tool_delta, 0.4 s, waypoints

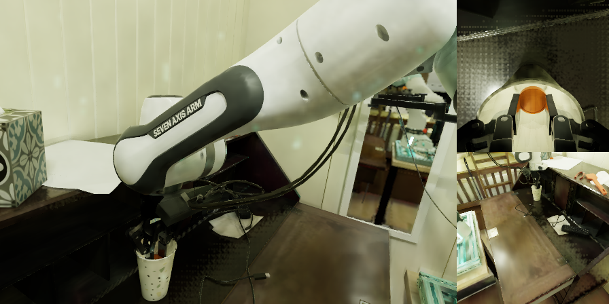R -117 405 524, -3 100 2, 62 0 79, 30. Camera 495, 3 28 96, 99 -10 0

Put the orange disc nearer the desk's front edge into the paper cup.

R498500498501500500513
